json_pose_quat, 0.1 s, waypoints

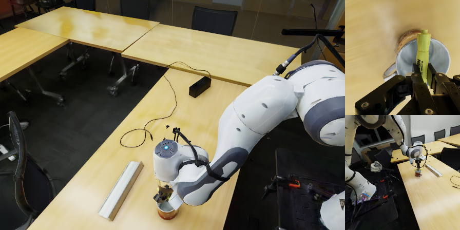R 630 63 119, 2 -1 -100, 47 88 0, 15. Camera 488 425 976, 21 -68 -70, -96 -28 -2
{"arm": {"position": [0.630, 0.063, 0.119], "rotation": [0.011, 0.241, 0.971, -0.002], "gripper": 0.015}}

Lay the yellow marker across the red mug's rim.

{"arm": {"position": [0.632, 0.071, 0.114], "rotation": [-0.002, 0.261, 0.965, 0.001], "gripper": 0.000}}
